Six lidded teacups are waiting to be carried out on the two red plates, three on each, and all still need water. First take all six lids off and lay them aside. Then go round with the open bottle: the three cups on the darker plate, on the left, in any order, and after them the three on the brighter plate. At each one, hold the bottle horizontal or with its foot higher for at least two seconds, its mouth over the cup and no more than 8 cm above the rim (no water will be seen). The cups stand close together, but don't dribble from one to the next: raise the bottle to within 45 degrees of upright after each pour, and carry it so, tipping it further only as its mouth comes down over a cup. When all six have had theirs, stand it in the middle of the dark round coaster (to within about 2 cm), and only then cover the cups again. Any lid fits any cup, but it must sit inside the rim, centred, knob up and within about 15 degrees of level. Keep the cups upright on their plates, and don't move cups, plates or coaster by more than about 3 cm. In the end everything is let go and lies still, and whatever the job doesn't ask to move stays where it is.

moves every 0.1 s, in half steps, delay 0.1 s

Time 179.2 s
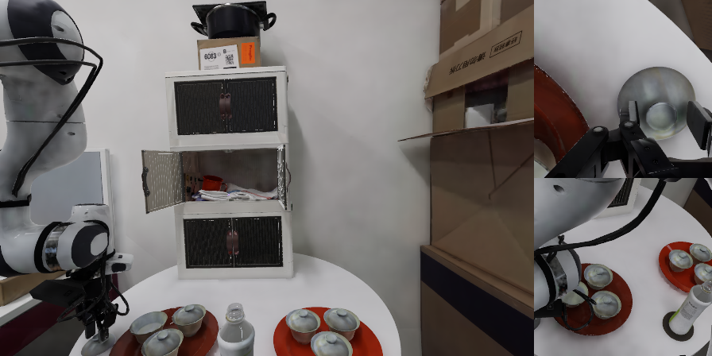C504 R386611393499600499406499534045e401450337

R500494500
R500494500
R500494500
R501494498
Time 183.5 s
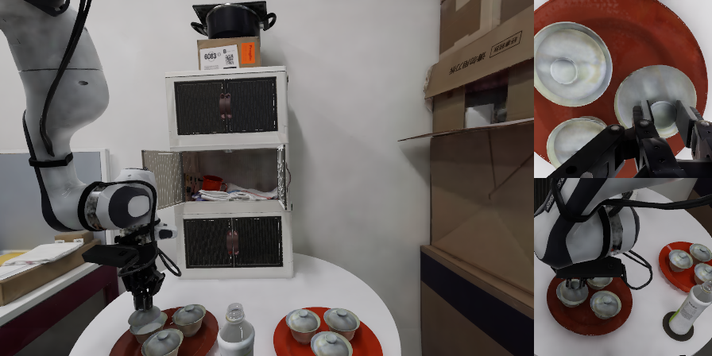C504 R418591391501600497407502536026e414437320

R504526528
R504524528506500502490
R505522526506500502490
R505524526506500502490
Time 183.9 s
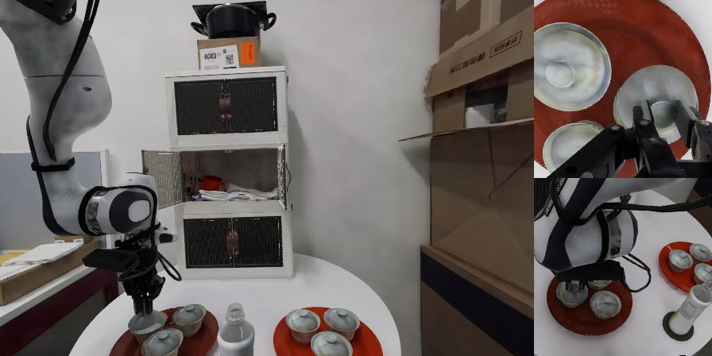C504 R418593391501600497407502535026e414438322

R503524525506500502490
R503526525506500502490
R504528524507500501490
R503528525507500501490
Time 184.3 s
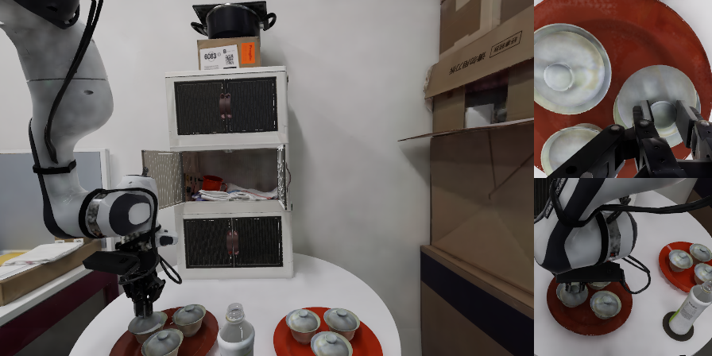C504 R418595391500600497407502535026e414439323

R504530524507500501490
R504526524
R504520524
R504516524
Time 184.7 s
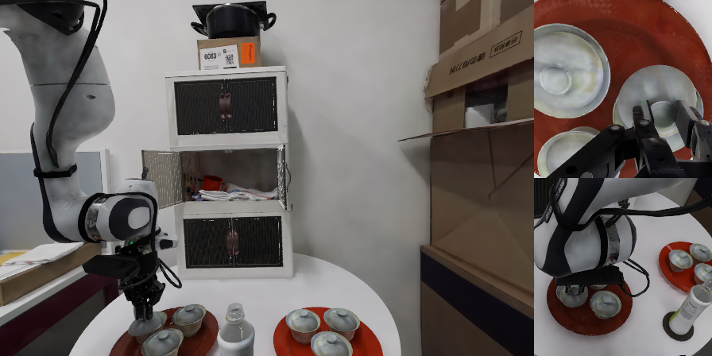C504 R418597391500600497407501535026e414440324

R504516524
R504516524
R504516524
R504516521
R503516512
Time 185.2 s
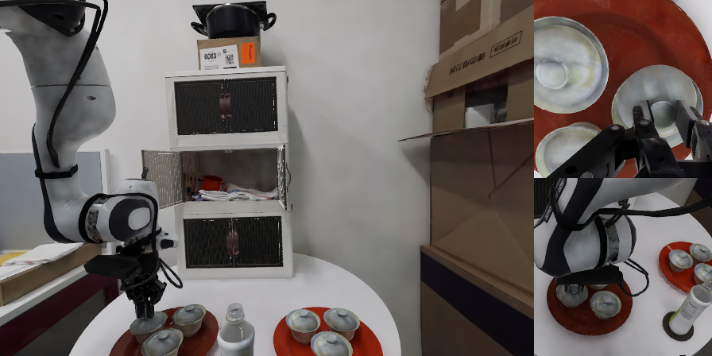C504 R419597392500600499407500536026e414440325

R503514510
R499510507
R499506502
R497506498
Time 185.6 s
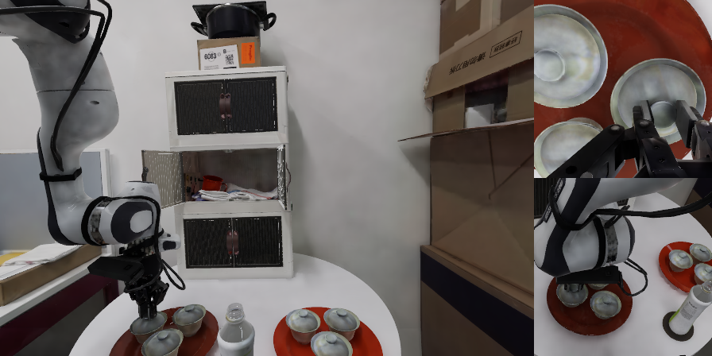C504 R419598394500600500407500536026e415441327

R497506498
R497506498
R497504498497500500520
R497504498497500500520
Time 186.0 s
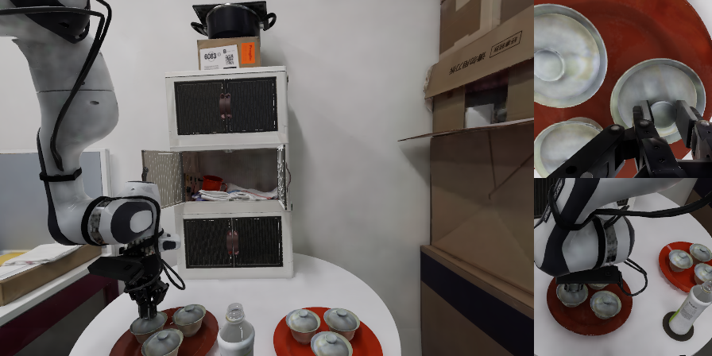C504 R419598394500600500407500536026e414442327

R497504498497500500520
R497500498498500499512
R499476502
R499452502
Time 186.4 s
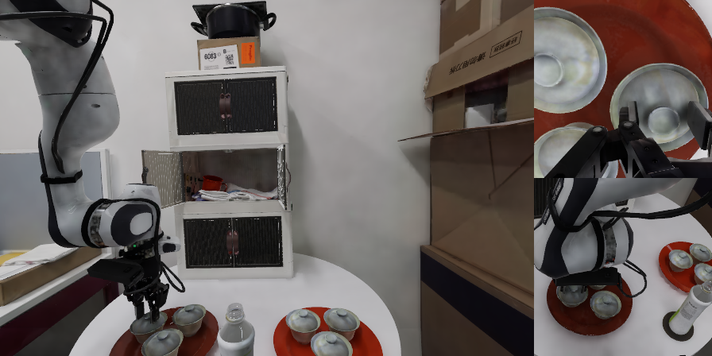C504 R419600394500600499406500535045e414442327

R500412500500500500540
R501376493499502502540
R500370487499502502540
R499376484499502502531
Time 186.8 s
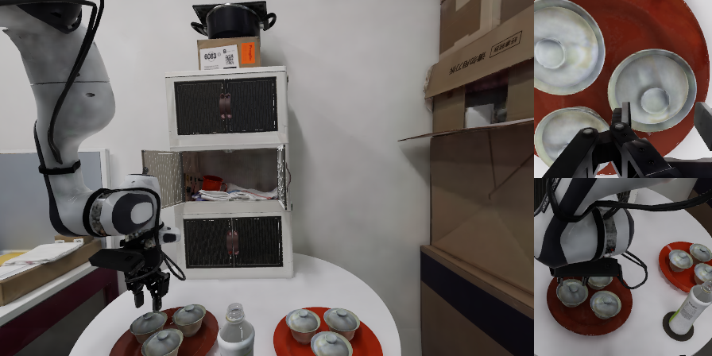C504 R419592396500600500406500535061e413439323

R500414477497500500522
R499448472497500500513
R499474469497500500505
R499488472
